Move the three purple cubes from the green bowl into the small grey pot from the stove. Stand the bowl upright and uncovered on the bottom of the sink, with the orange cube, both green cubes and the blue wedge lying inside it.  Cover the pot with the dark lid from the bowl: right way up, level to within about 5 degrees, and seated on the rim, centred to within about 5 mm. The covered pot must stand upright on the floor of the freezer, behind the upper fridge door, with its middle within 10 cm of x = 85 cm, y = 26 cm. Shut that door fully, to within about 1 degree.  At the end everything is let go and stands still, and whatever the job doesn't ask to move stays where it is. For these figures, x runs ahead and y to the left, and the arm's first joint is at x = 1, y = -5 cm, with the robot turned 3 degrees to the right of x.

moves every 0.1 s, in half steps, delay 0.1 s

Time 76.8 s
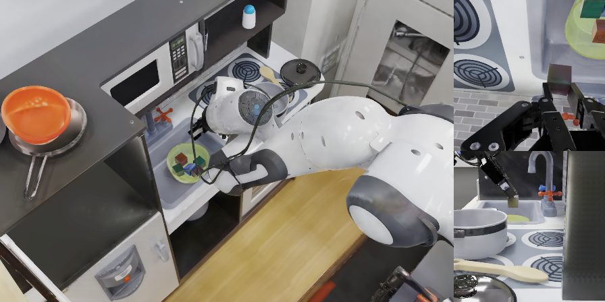C556 R483738439465579550427510432024e564631334

R605442526496514500490
R600458530496512500490
R596476534496510500490
R592484535496508500490
R586490535496506500490
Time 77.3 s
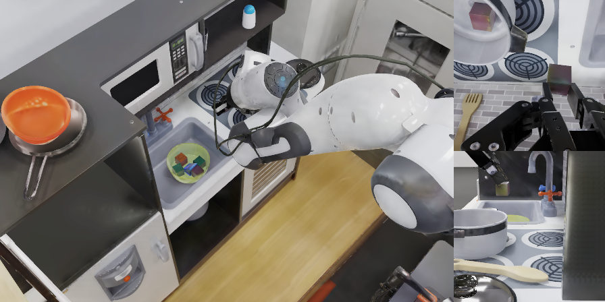C556 R501728451470580552421510439024e572623335

R565490520
R561490522496504500490
R561490526496504502490
R564490532496504502490
R556488529
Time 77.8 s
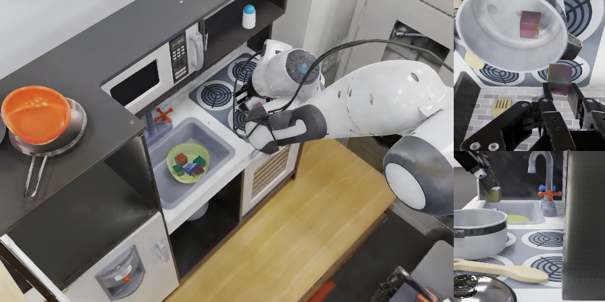C556 R512729458472580553419510442024e577623340

R550488529498504502490
R539488524
R531490520
R525492515498502502490
R523492513
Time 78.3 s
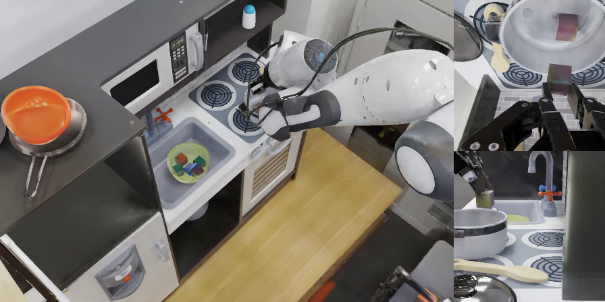C556 R522728465473580553418510444024e582623343

R519494511
R516494509
R514496509500502502490
R514496509
R513498511
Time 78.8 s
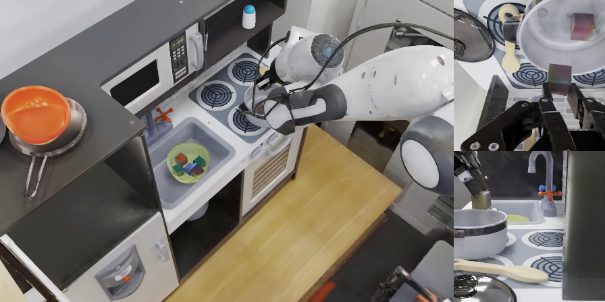C556 R526728468474580553417510445024e585623345

R510498509
R506498506
hold
hold
hold
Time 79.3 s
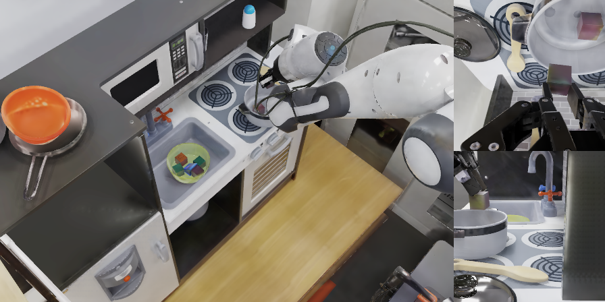C556 R527728469474580554417510445024e585623345

hold
hold
hold
R498520500
R496540502
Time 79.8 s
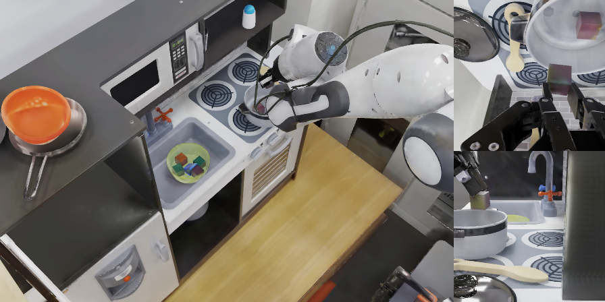C556 R527728469473580553417509445024e585624346

R492562504
R490574507
R489574511
R491568514
R493552514506502502490
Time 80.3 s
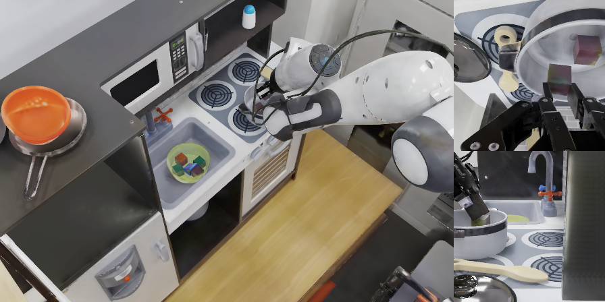C556 R526740468474582551417509444024e584629349

R493538514506502502490
R493518512506502502490
R493504510506500502490
R496494508506500502514
R496492506506500502510
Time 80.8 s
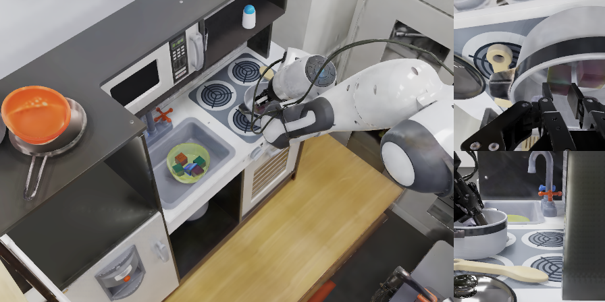C556 R526747469474582551417509445024e582634352

R498492506506500502510
R498494504506500502500
R500496502
hold
R502478494
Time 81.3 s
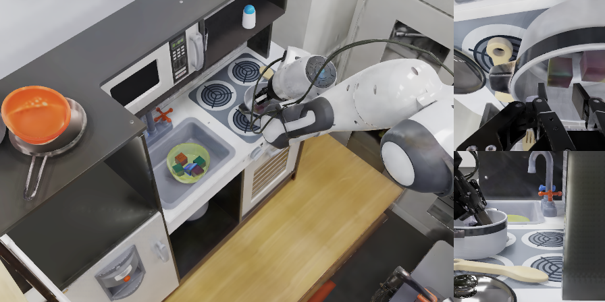C556 R525746470474581553417509445034e582634352

R505456490
R505428490
R505404490
R501404480
R498416468490498495500
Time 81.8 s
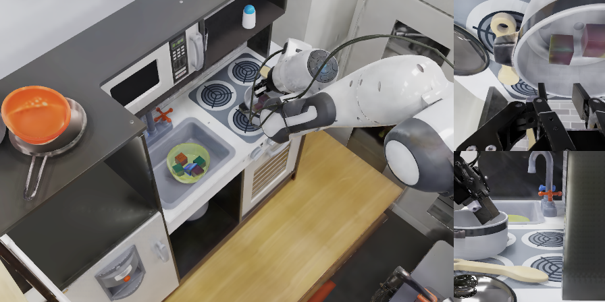C556 R524737472472578556417509445034e583632351

R487442447488494493500
R478464433486492491500
R465486418485490489500
R455500407483488489500
R455506409483488489500
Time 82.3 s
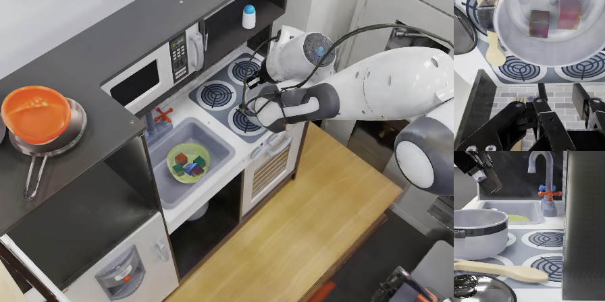C556 R517728467470580551419507441034e583626346

R455506409483488489500
R457504409483488489500
R455502409483486489500
R474498428486490491500
R472500428486490491500
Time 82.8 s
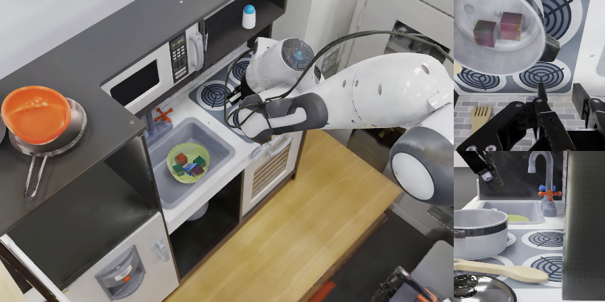C556 R505731454468585542425505434034e580624342

R470504424485490489500
R461506416485488489500
R474500432489490489500
R470506432488490491500
R470514432487490489500
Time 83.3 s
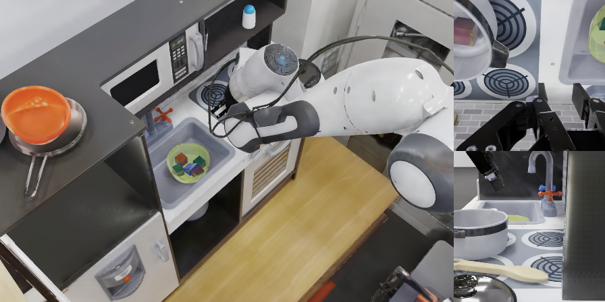C556 R495733443467588535430502429034e577623340

R462522426485488489500
R475516442489490489500
R471524446491490489510
R469536448491490489510
R465546448491490489508
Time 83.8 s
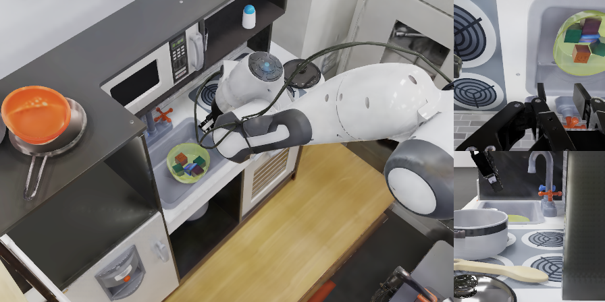C556 R487736432467590527435498424040e575624338

R470540460492492492500
R472538468492492492508
R477534475492494492508
R481530479494494492506
R483526481494494492500
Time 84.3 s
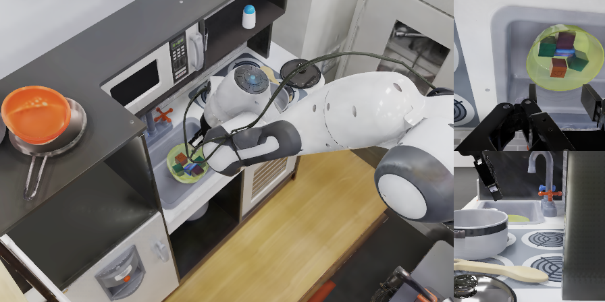C556 R481744424467592521438495421052e572627339

R485522483496494492500
R489518485496494492500
R491516487496496492500
R493516488496496492500
R493516488496496492500
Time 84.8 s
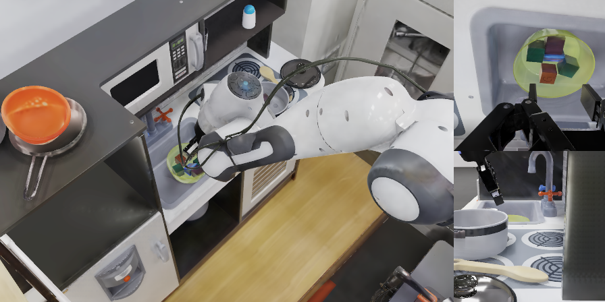C556 R478747422467592519440495420052e571629339

R493516488496496492500
R496512492496496492500
R500508496498498492500
R502504498498498492500
R504502498498498492500
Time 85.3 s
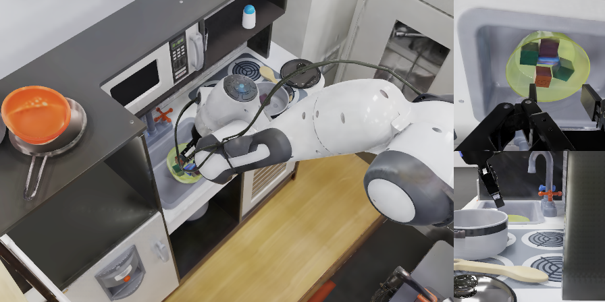C556 R476749420467593517441494420052e570630340

R504502498498498492500
R504502496498498492500
R504502498
R504502500
R504502502
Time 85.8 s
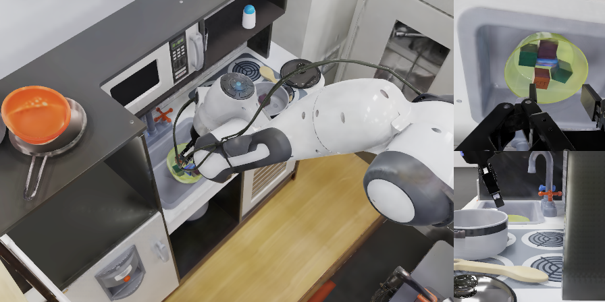C556 R476749420469594516443495418052e570631340

R504502502
hold
hold
hold
hold
